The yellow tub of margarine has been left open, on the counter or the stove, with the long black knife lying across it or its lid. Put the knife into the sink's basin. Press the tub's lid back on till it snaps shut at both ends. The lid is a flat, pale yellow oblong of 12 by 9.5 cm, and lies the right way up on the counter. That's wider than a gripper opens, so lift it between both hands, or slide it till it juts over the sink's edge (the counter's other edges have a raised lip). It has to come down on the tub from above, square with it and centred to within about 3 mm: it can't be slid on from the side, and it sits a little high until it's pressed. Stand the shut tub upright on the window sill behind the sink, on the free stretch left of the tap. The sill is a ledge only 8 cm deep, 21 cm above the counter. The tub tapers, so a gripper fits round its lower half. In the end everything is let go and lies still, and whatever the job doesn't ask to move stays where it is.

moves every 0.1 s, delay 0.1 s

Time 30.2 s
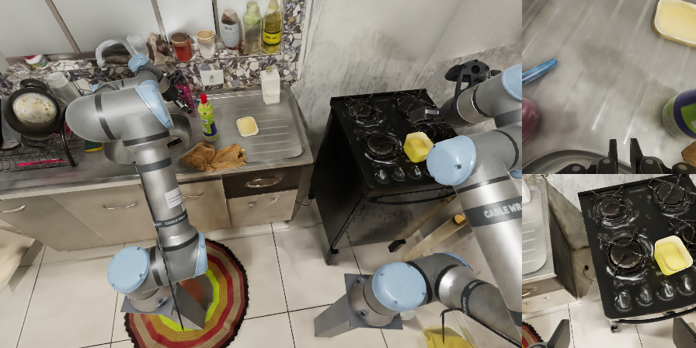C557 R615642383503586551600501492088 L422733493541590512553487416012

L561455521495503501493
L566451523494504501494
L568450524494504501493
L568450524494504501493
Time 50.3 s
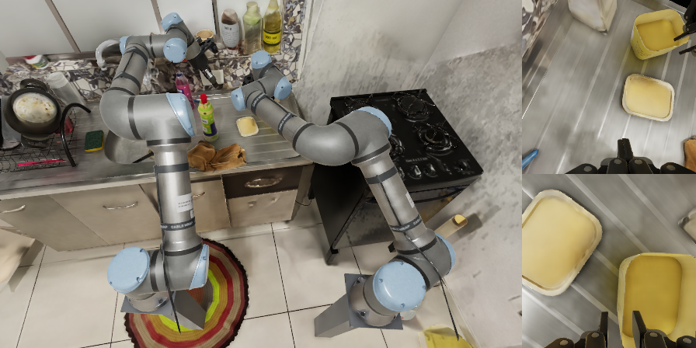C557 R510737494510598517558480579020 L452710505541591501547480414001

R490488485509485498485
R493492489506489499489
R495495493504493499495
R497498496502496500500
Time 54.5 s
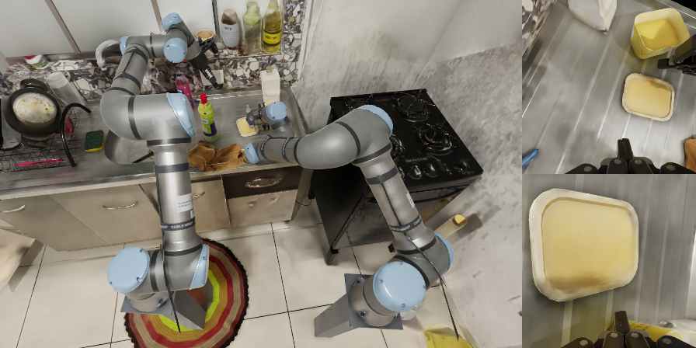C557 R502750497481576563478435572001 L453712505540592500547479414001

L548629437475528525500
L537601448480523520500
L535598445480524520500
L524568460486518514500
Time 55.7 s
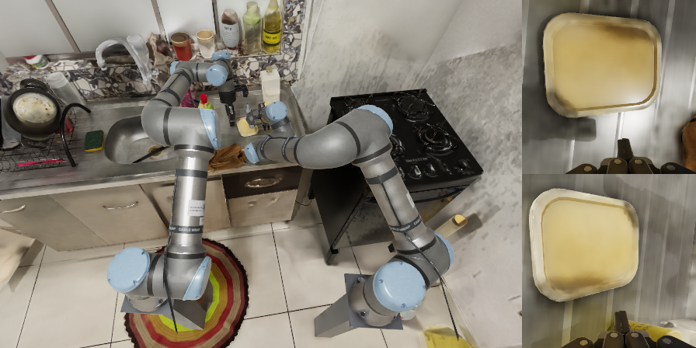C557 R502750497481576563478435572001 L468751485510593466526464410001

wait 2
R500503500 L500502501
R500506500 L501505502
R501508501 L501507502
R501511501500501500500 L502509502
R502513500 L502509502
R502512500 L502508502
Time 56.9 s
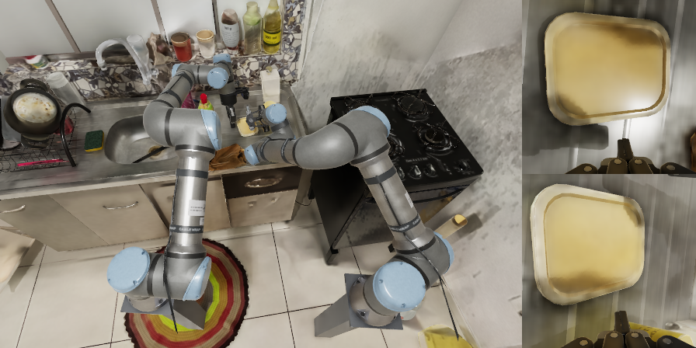C557 R502753497481575563479434572001 L469755486510593466527464410001

R500509499 L501505501
R500509499 L501505501
R500508499 L501504501
R500508499 L501504500
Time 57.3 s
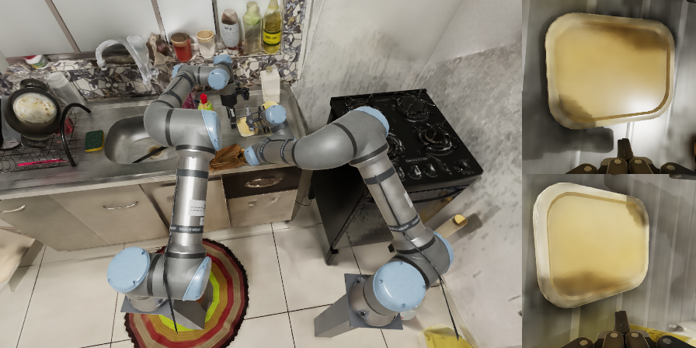C557 R502754497481575563479434572001 L469756486510593466527464410001

R500508499 L501504500
R499507499 L501504501
R499507500 L501504500
R499507500 L501505500
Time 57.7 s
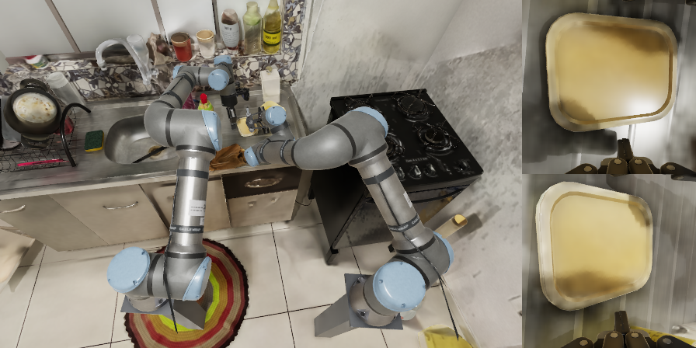C557 R502756497481575563479434572001 L469757486510593466527464410001

R500507500 L501504500
R500507499 L501504500
R500507499 L501504500
R500507499 L501504500
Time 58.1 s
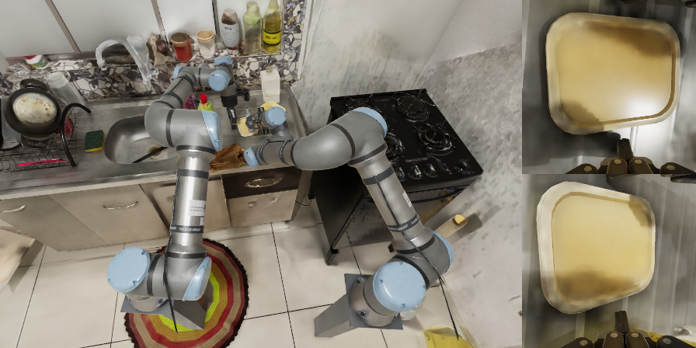C557 R502756497481575563479434572001 L470758486510593466527464410001

R500506499 L501504500
R500506499 L501503500
R500505499 L500502500
R500504499 L500502500
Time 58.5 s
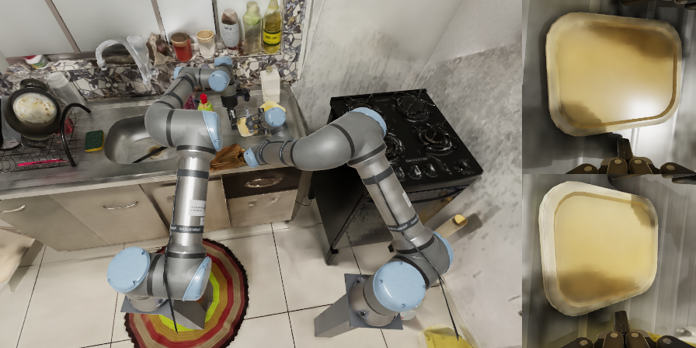C557 R502757497481575563479434572001 L470758486510593466527465410000

R500504499 L500502500
R500503499 L500502500
R500503500 L500502500
R500502500 L500502500
L500502500
L500502500
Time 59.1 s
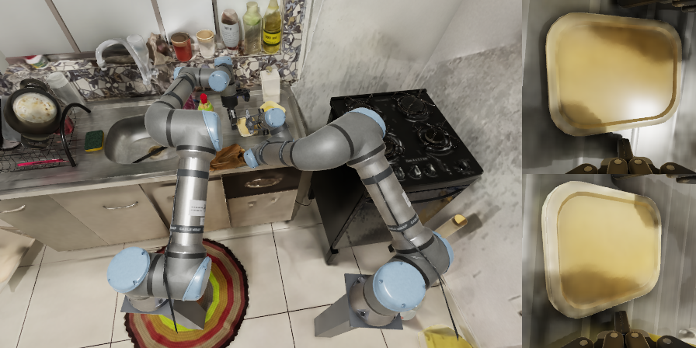C557 R502758497481575563479434572001 L470758486510593466527465410000

L500502500
L500502500
L501501500
L501500500
R500499500 L501499500
L501498500
R500499499 L501498500
R499499499 L502498500
R498499499 L502498501
R497499499 L503499501
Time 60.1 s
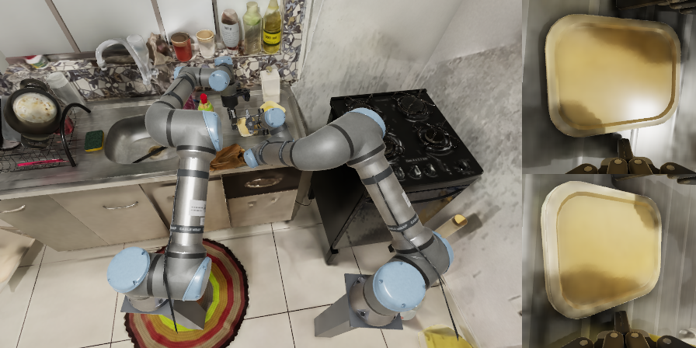C557 R502758497481575563479434572001 L470758486510593466527464410000

R496499499 L503500501
R496499499 L503500501
R495500499 L504500501
R495500499 L504500501
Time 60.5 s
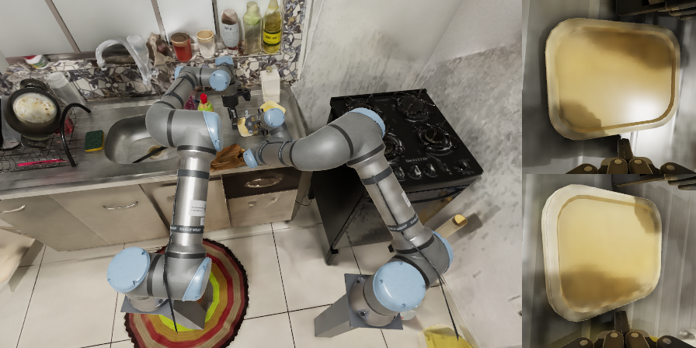C557 R501758496481576563479435573000 L471758486510593466527464410000

R495500499 L504500501
R496500499 L504501501
R497500499 L503500501
R498500499 L502500501
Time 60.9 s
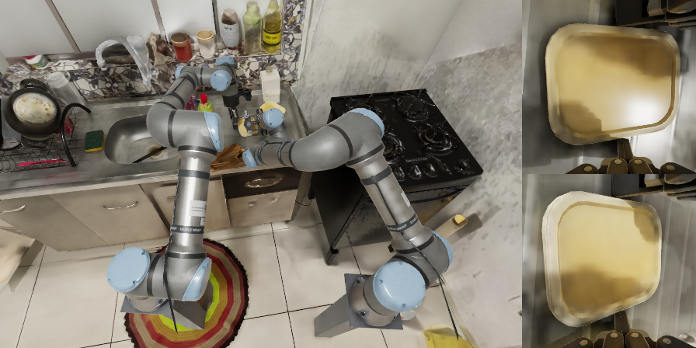C557 R500758496481576563479434573001 L472758486510593466527464410000

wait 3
R498500499 L502500501
R497500499 L503500501
R497500499 L503500501
R497500499 L503500500
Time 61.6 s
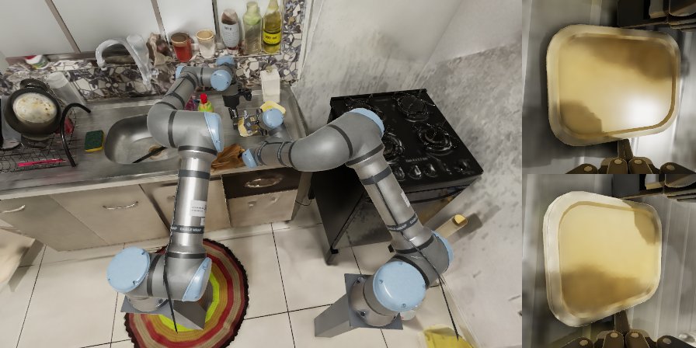C557 R500758496482575563479434573001 L472758487510593466527464410000

R497500499 L503500500
R497500499 L503500500
R497500499 L503500500
R497500499 L503500500
R497500499 L503500500
R497500499 L503500500
R496500499 L503500500
R496500499 L504500500
R496493499 L504493500
R496486499499500501500 L504486500500501499500
R495474500499496503500 L505473499500497497500
R495461502499493505500 L505462497501494495500
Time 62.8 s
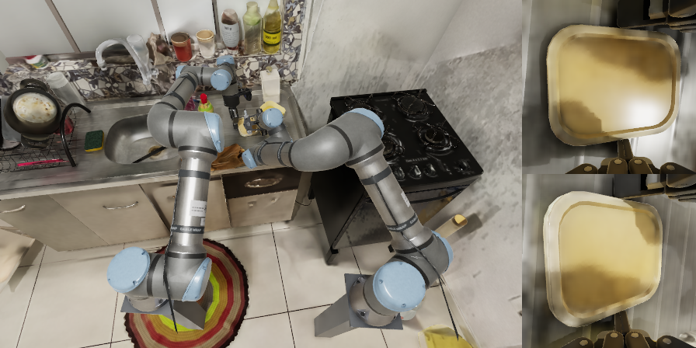C557 R500758496482576563479435573001 L472757487510593465527464411000

R494452504498489506500 L506452497502490493500
R494447504498486507500 L506447495503487492500
R498445506498483506500 L511446495503485492500
R503443508498481505500 L517446495503483494500
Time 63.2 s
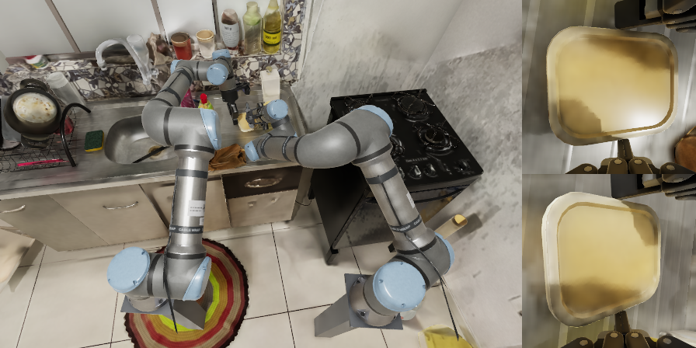C557 R500747497474576559476435572001 L472746486517593468532464413000

R508454508499483504500 L521457497502484495500
R512465507500485503500 L525468498501486497500
R514476506500488502500 L526478499501488498500
R516483506500490501500 L528484500501490498500
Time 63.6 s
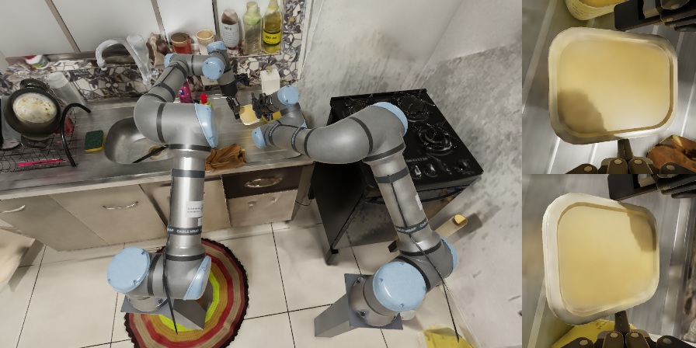C557 R502737499464576554468436569001 L477737485524593472542464417000

R517487506500491501500 L529488500501491499500
R514489505500492500500 L526490501501493499500
R515491505500492500500 L526492501500494499500
R515493505500492500500 L526494501500494499500
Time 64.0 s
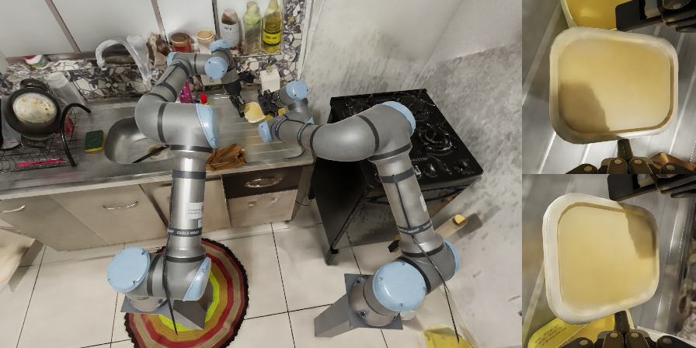C557 R507735501461576551463436567001 L482735485526593473548463420000

R516494505500492501500 L527495502501494499500
R517495505500492501500 L528497502501494499500
R518496505500493501500 L529498502501493499500
R516498504500493501500 L527499502501494499500
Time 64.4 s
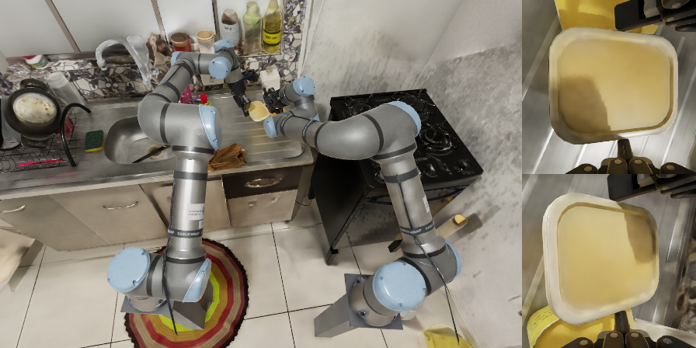C557 R511734503458576549460436565001 L487734485528593475552463423000

R516499504500493500500 L527499502500494499500
R516499504500493500500 L527499502500494499500
R517499504500493500500 L528498502500494499500
R517499504500493500500 L528498502501494499500
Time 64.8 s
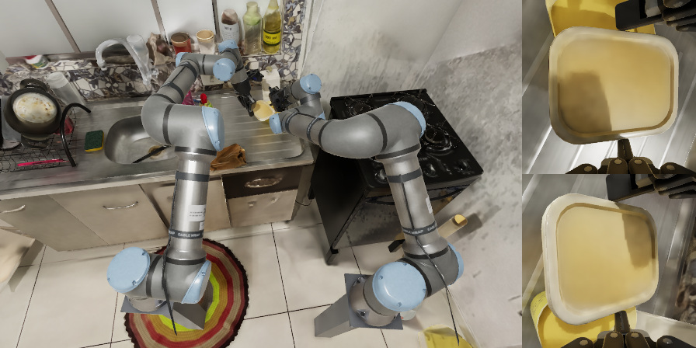C557 R516734504456576547457436563001 L493735485529593476556463425000

R518499504500493501500 L529498502501494499500
R516499504500493501500 L527498502501494499500
R516499503500493501500 L526498502501494499500
R515499503500493501500 L525498502501494499500
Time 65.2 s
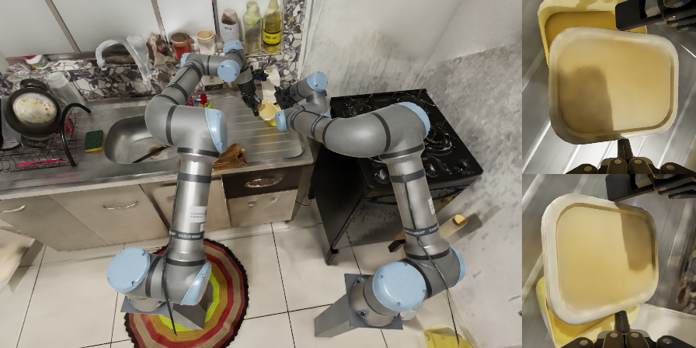C557 R521734506453576545453436561001 L499735486531593478560463429000

R514499503500494500500 L524498503501495499500
R513499503500494500500 L522498503501495499500
R511499502500495500500 L521498503501496499500
R510499502500495500500 L519498503501496499500
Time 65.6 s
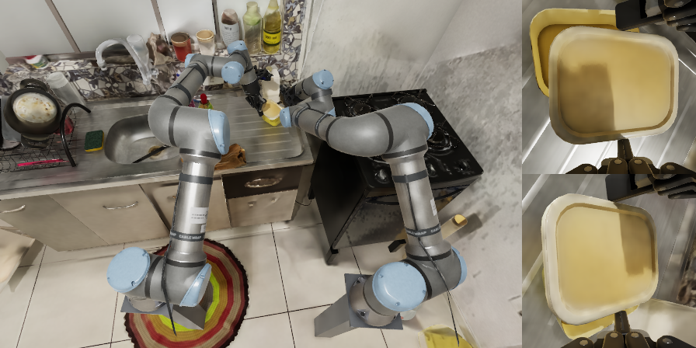C557 R525734507452576543450436559001 L503735486532592479562463431000

R508499501500495501500 L518498502501496499500
R507499501500496501500 L516498502501497499500
R506499501499496501500 L515498502501497499500
R505500501499496501500 L514498502
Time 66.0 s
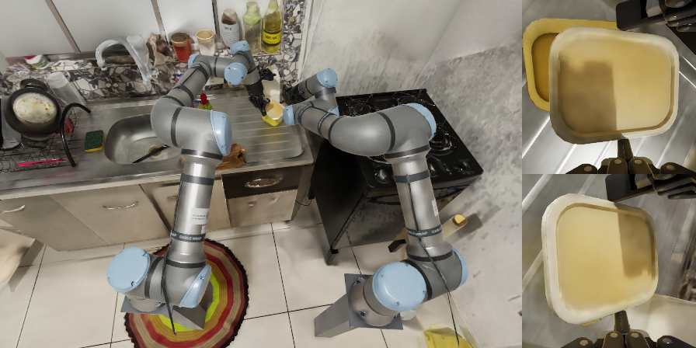C557 R528734508450576541448436557001 L507735486533592480565463433000

R503500500499497500500 L511498502
R503500500 L511498502500498499500
R502500500500498500500 L510498502
R502499500 L510497502
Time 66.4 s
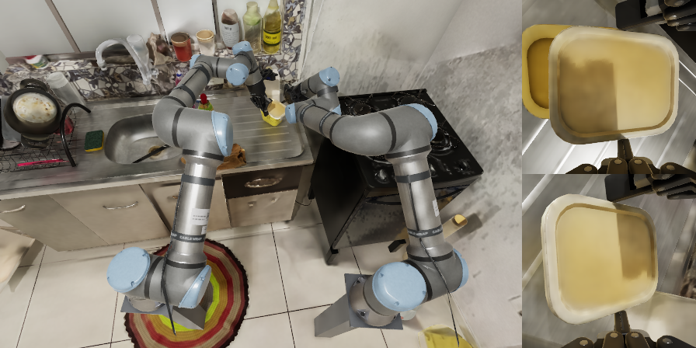C557 R529734508450577540447436556001 L509735487533592481566463435000

R502500500500497501500 L509497502501498500500
R501500499 L509497502
R501500499 L509498502
R501500499 L508498502
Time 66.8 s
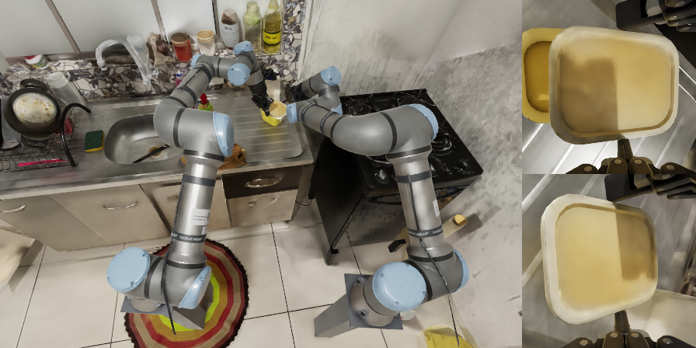C557 R531734509449576540447436555001 L511735487533592481567463436000

R501500499 L508498502501499499500
R500499499500498500500 L507498502
R500499499 L507498502
R500499499 L507497503
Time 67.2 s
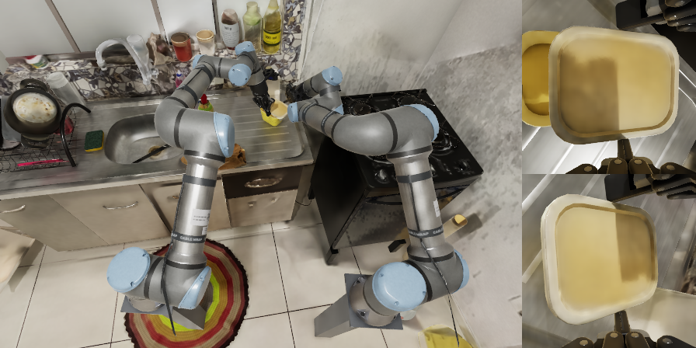C557 R531734509449577539446436555001 L512735487533592481567463436000

R500499499500498501500 L507497503501499499500
R500500499 L507497503
R500500499499498501500 L507497502
R500500499 L508498502501499499500
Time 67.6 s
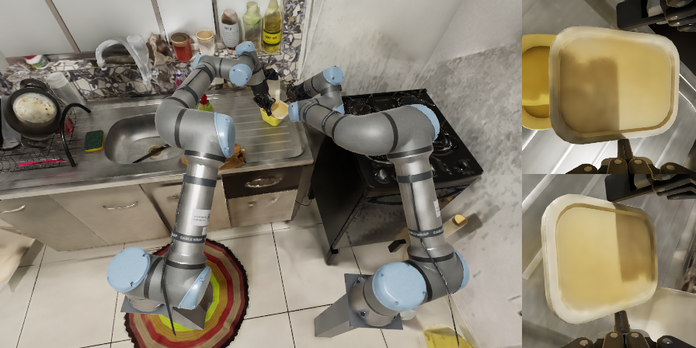C557 R532734509448576539446436554001 L513735487534592481568463437000

L507498502
L506498502
R498500499 L505497502
R498500499 L504497502
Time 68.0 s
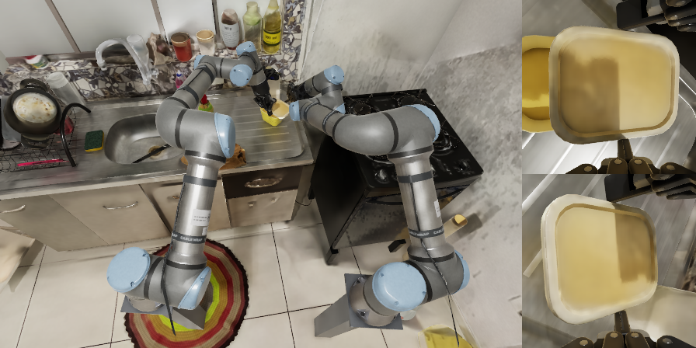C557 R533734509448577538445436554001 L514735487534592482568463437000

R497500499 L504497502
R497500498 L504498502
R497500498 L504498502
R497500498 L504498502
R497500498 L504498502
R493500502500498501500 L500498506501499500500
R489501507500497501500 L496497510501498501500
R485501510500497502500 L493497513
R483502512500496502500 L490497515500498501500
R483502511499497502500 L490498514
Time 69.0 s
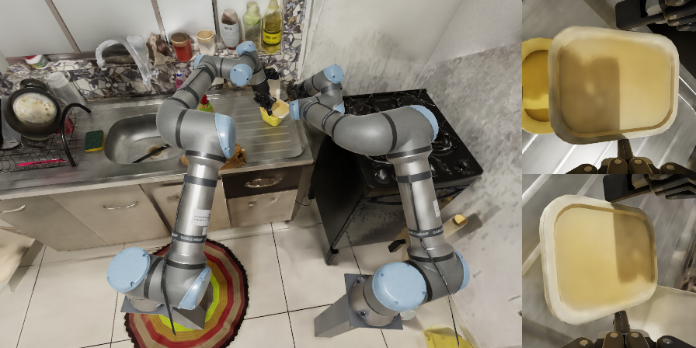C557 R532734511448576538445436554001 L513735488533593482569463438000

R483502510499497502500 L490498514500498501500
R484502510499497502500 L491499513
R484502509499497502500 L491499512501498501500
R486502507500498502500 L493499511
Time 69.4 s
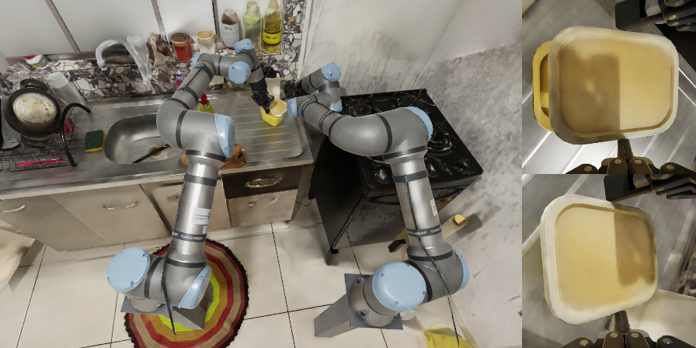C557 R529734514446576536445435553001 L510735491533593482570464439000

R488504505 L495501509
R490506503 L496503507
R492507501 L498505506
R493507500 L499505505
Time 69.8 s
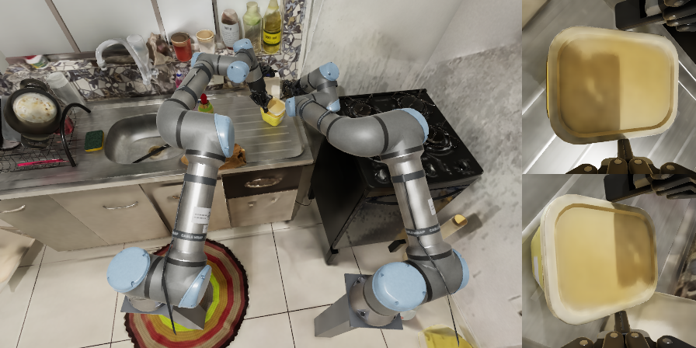C557 R527735516445575536445435552001 L509736493532593483571464440000

R494507500 L500505504
R494507499 L500505504
R494507499 L500505503
R494507498 L500505503
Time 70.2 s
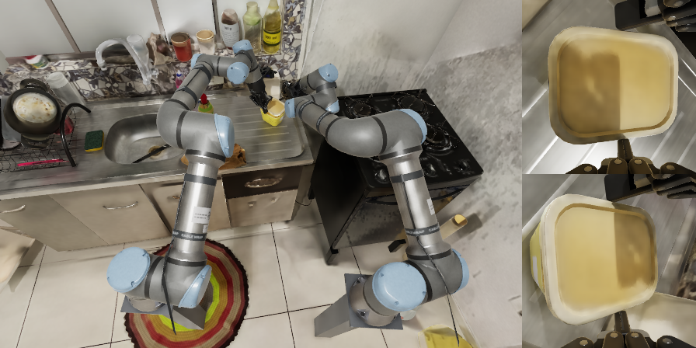C557 R527737516445575536445435552001 L508737493532593483571464440000

R495505498 L501504502
R495505498 L501504502
R495505498 L501504502
R495505498 L501504502
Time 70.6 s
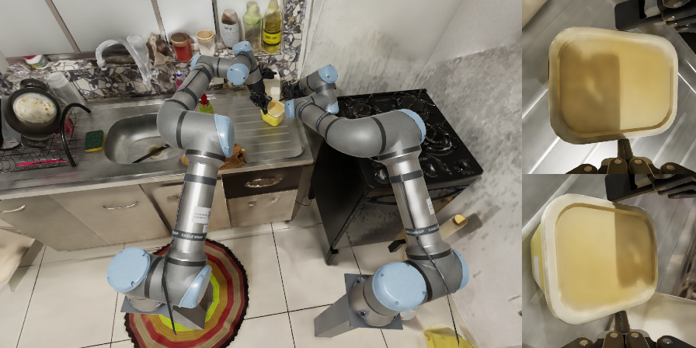C557 R527738516445575536445435552001 L508738493532593483571464440000

R495504498 L501503502
R495504498 L501503502
R495504498 L501503502
R495504498 L501503502
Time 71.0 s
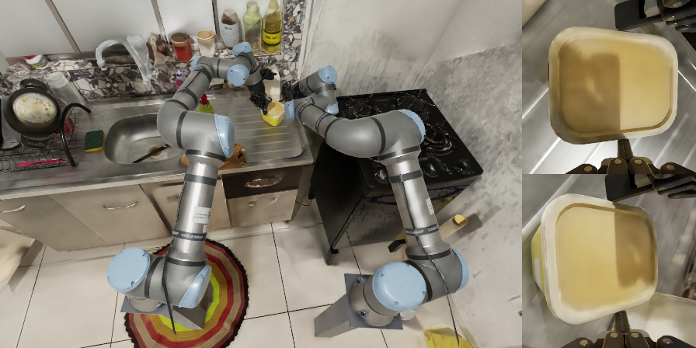C557 R527740516445575536445435552001 L508740493532593483571464440000

R495504498 L501503502
R495505498 L501504502
R495505497 L501504502
R495505497 L501504502
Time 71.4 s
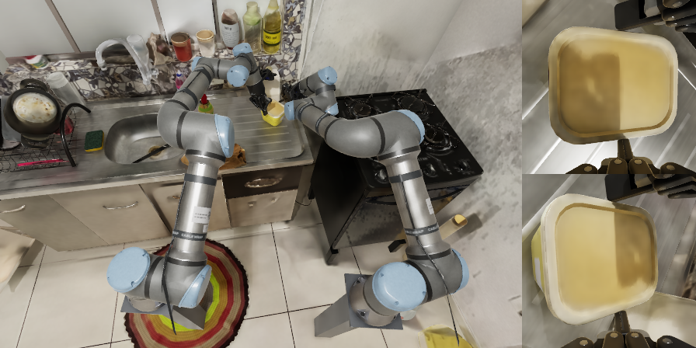C557 R526740516445575536445435552001 L508740493532593483571464440000

R495505497 L501504502
R495503498 L501502502
R495503498 L501501502
R495502497 L501501502
